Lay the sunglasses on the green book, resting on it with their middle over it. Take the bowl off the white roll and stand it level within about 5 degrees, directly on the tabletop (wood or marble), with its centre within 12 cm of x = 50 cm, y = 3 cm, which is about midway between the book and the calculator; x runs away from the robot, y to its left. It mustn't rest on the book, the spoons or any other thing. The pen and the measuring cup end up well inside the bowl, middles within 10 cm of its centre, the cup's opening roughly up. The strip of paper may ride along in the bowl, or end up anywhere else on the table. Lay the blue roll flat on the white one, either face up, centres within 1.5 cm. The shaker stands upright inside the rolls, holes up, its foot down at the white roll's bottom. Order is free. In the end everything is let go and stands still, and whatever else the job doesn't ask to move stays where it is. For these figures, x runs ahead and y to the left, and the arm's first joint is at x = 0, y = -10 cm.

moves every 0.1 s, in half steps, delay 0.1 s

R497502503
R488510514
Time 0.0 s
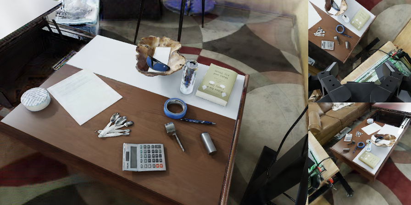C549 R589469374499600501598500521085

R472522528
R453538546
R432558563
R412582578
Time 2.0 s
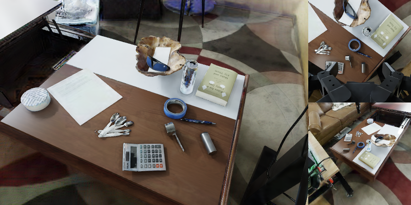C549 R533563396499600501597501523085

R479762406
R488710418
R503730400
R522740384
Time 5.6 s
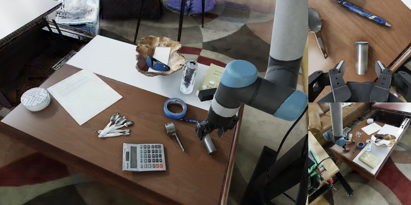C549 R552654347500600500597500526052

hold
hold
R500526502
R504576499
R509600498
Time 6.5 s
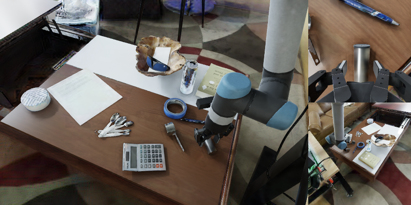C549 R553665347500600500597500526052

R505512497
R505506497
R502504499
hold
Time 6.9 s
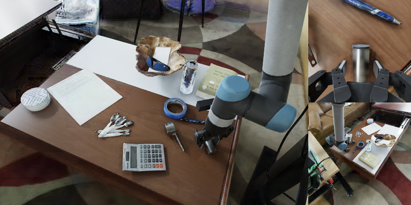C549 R553666347500600500597500526052

hold
hold
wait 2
R500498500500502500460
R500498500500502500460
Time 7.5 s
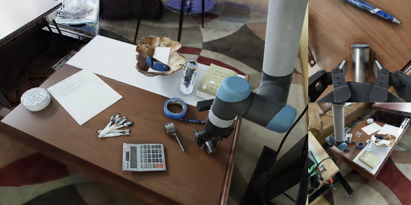C549 R553667347500600500597500526052

R500498500500502500460
hold
R500498500500500500461
R500498500500500500470
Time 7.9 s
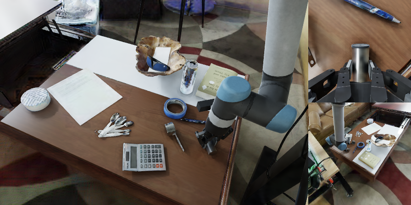C549 R554667347500600500597500525030

R498498500500500500470
R498498501500500500470
R498486501
R498474500
R500464500
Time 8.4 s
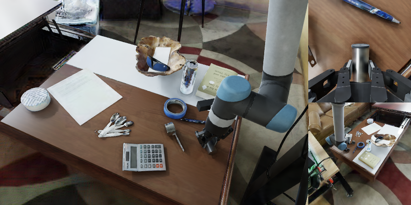C549 R553666347500600500597500525030

R500458500
R500466500
R500464498
R500462498
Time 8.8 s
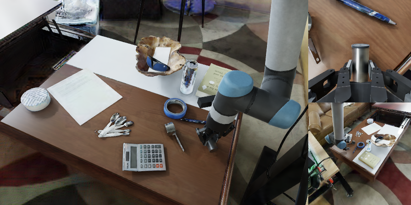C549 R553661347500600500597500525030

R502458499
R502454499
R500462500
R500474500
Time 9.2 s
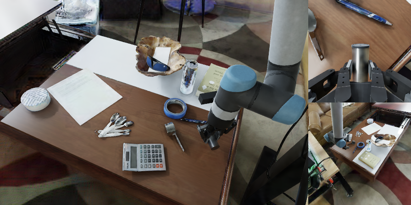C549 R553656347500600500597500525030

R500484500
R500492500
hold
hold
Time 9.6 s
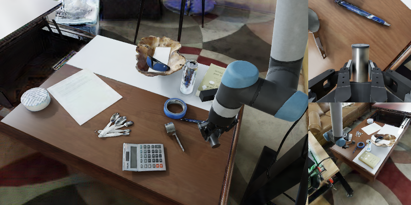C549 R553654347500600500597500525030

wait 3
R492502506
R464500526
R424496555
R376486590
R331470626
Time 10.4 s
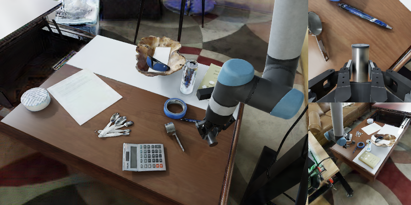C549 R548654350500600500597500525030

R297446654
R333450628
R323426642
R319402650
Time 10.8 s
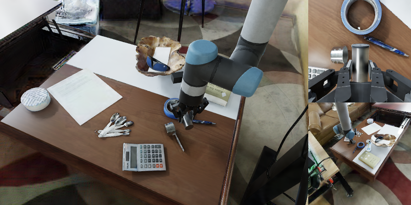C549 R527649366501600500597500525030

R358416620
R354396628
R363386624
R373382616
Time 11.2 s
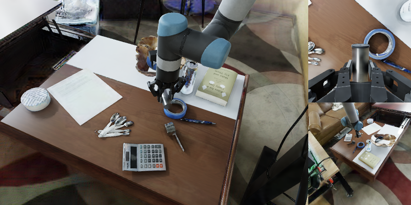C549 R509638382501600499597500525030

R397398595
R429426566
R457454540
R476474523
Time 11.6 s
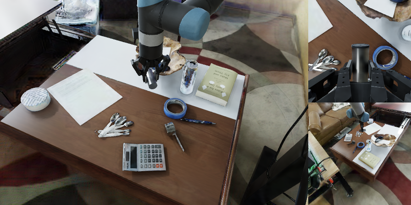C549 R497627392501600499597500525030

R486486513
R494494507
hold
hold
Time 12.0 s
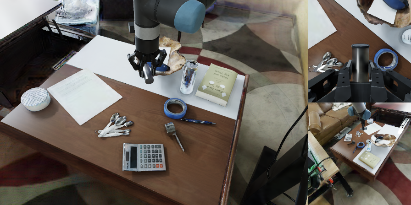C549 R495625394500600500597500525030

R503504497
R503504497
R503504497
R503504497
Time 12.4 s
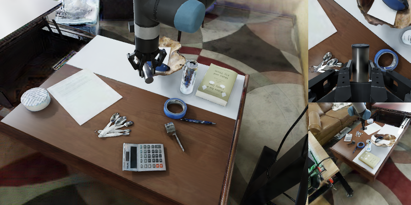C549 R495625394500600500597500525030

R503504497
R503502497
R503502497
hold
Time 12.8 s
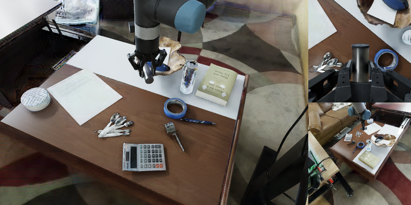C549 R496625394500600500597500525030

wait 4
R496524501
R490582506
R488658507
R492724506
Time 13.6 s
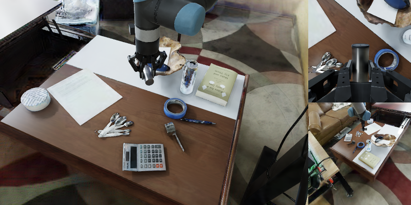C549 R495630394500600500597500525030

R500754500
R505704497
R510666494
R508604494
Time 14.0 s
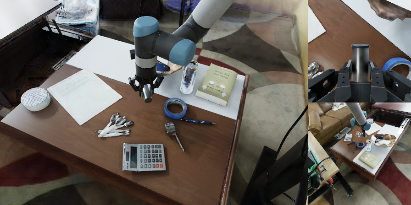C549 R495657394500600500597500525030

R505562497
R502534499
R500516500
R500508500
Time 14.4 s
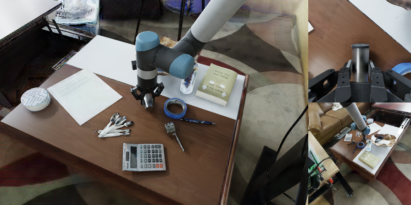C549 R496665394500600500597500525030

R500504500
hold
hold
hold
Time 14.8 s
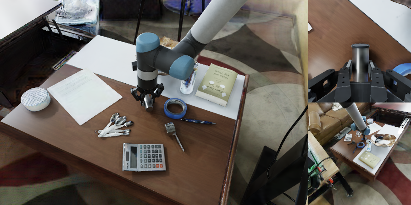C549 R496665394500600500597500525030

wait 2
R500498500500498500516
R500498500500498500516
R500498500500498500516
R500498500500498500516
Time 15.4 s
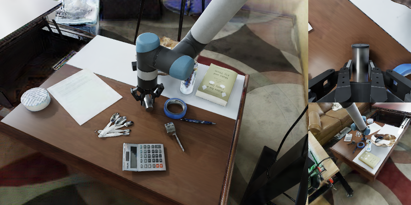C549 R496665394500600500597500526033

R500486500500500500513
R500474502
R498462501
R498454501
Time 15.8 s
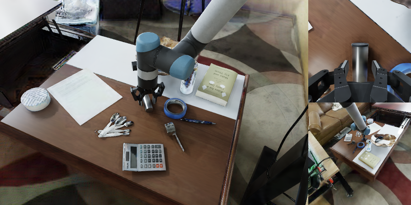C549 R496664393500600500597500526046

R498450501
R498450501
R498450501
R498450501
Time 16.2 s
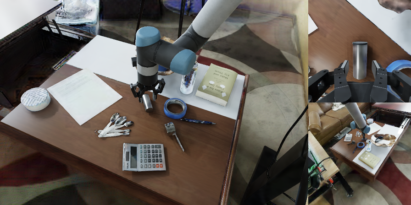C549 R496658393500600500597500526046

R498448501
R497446503
R497446503
R498448501
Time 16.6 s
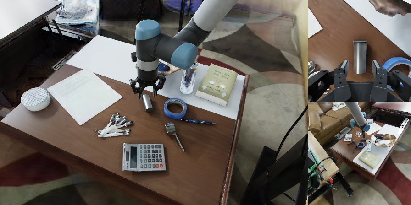C549 R496653394500600500597500526046

R498460501
R498472501
R498482501
R500490502
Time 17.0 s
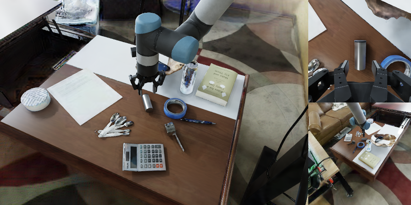C549 R496648394500600500597500526046

R500494502
R500496500
hold
hold
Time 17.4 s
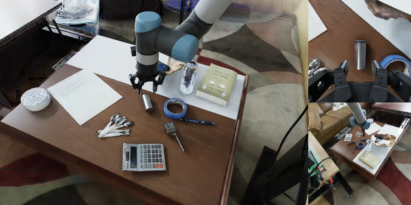C549 R496648394500600500597500526046

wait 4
R500498508500498500500
R499490527500490500500
R499478553500480500500
R500462587500470500500
R504446621500458500500
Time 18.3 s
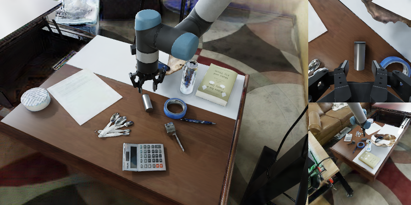C549 R496646397500600500595500530046

R509434649500450500500
R514422669500442500500
R522416679502440500500
R530414681502438500500
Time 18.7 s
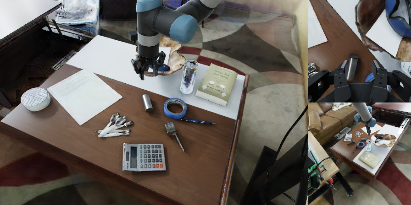C549 R497638414501600499587500550046

R535414676501440502500
R537420660500446502500
R535432637500454500500
R527448604500466500500
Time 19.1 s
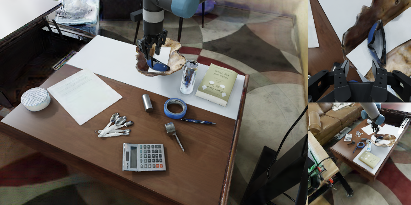C549 R501629434500600500572500569046

R517464569500478500500
R510478542500486500500
R506488524500492500500
R502492515
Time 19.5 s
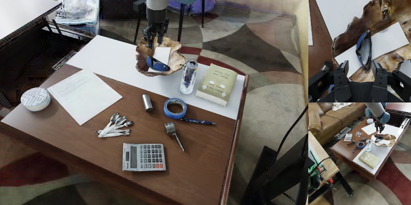C549 R503625441501600499565500576046

R501496511
R500496508
R500498506
R499498504
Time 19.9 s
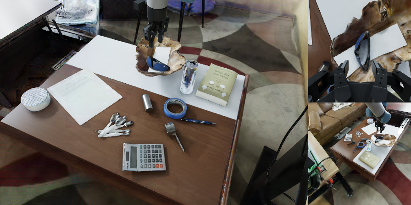C549 R503625442501600499565500576046

hold
hold
hold
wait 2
R500500498500502500539
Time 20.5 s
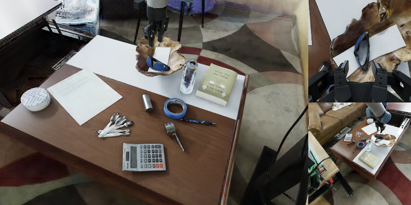C549 R503624443501600499565500576046

R500500498500502500539
R500500498500500500539
R500502498500500500539
R500502498500500500527
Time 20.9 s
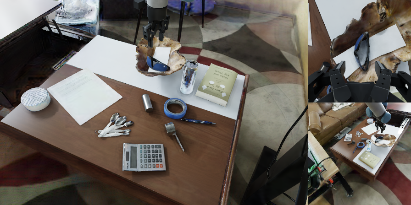C549 R503624443501600499565500576072

R500502498500500500513
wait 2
R500542502
R503620503500498500500
R506662501
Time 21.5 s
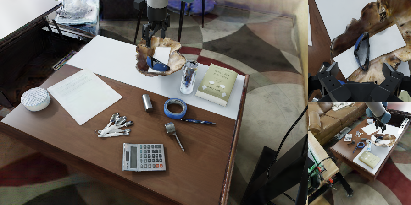C549 R503626443500600500565500576085

R506646501
R506608500
R506564500
R506534500
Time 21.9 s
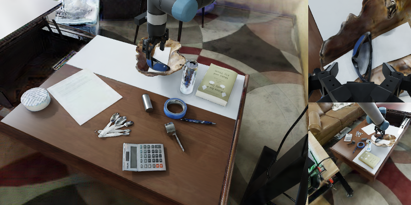C549 R504642443500600500564500576085

R504520501
R504510501
R502504500
hold
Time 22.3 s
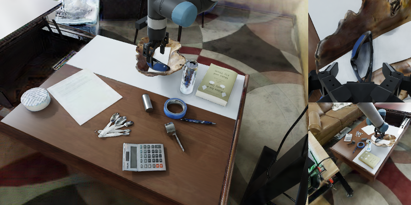C549 R504645443500600500564500577085

R500496500
R500496500
R500496500
R500496500
R500496500
R500494502
R500494502
R498496501
hold
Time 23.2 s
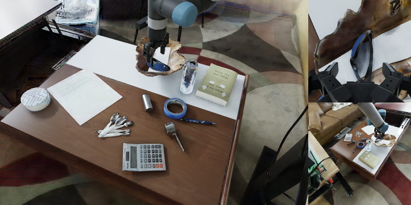C549 R504645443501600499564500577085

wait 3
R500518502
R500552502
R500570500
R502564499
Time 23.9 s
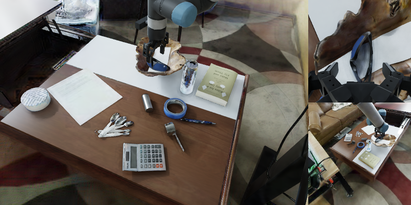C549 R504647443500600500564500576085

R503550497
R503532495
R505522495
R505514495
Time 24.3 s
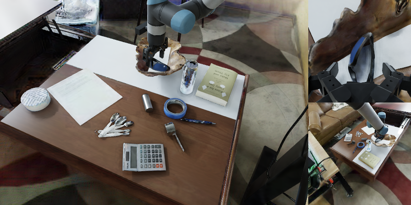C549 R504652444500600500564500576085

R505512495
R503510495
R503506497
R502504499
